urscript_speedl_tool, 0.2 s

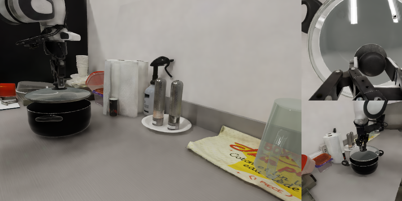R -352 145 741, 1 100 0, -62 0 79, 45. Camera 329, 1 25 97, 100 -5 0

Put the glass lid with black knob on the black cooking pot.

speedl(in_tool([-0.001, 0.002, 0.000, 0.00, 0.00, 0.00]), a=5)
rq_move(241)
